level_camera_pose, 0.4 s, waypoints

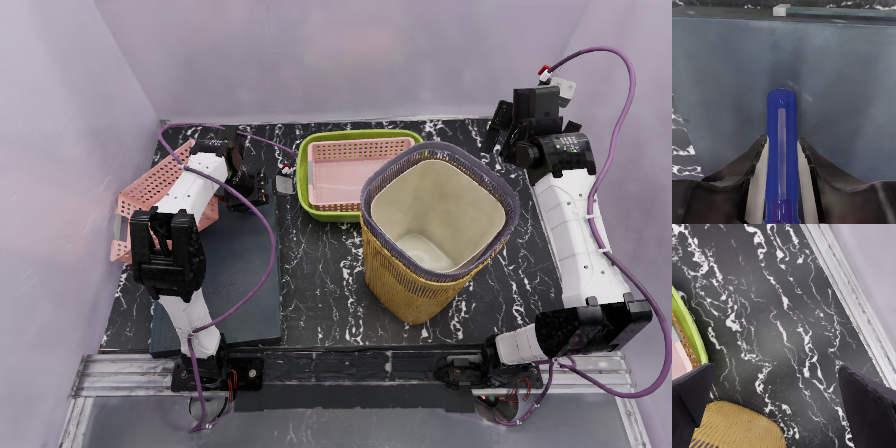R 354 636 546, 36 59 72, 89 0 -45, 92. L -245 855 568, 20 96 19, 12 17 -98, 23. Camera 951, -2 86 51, 100 2 0
R588659386536559572589500455092 L439714392520596519512517402023

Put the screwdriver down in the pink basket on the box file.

L443713392528594521508519402000
